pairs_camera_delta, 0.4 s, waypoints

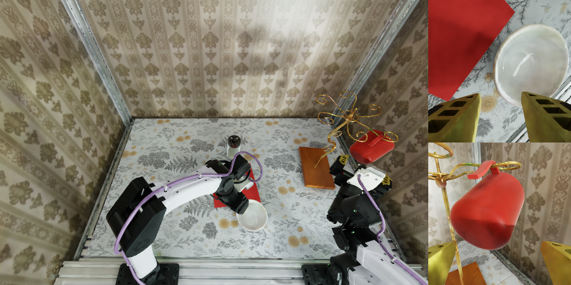R 463 73 619, 62 -70 36, 78 47 -42, 92. L 83 234 740, 34 63 70, 70 33 -63, 42. Camera 811, -1 -63 -78

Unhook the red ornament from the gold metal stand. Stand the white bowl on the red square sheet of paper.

R: position x=+8 y=-31 z=+13 rotation rx=+2.3 ry=-1.8 rz=-4.3 grip=+1 | L: position x=+17 y=+22 z=+38 rotation rx=+0.5 ry=-1.0 rz=-1.3 grip=-1
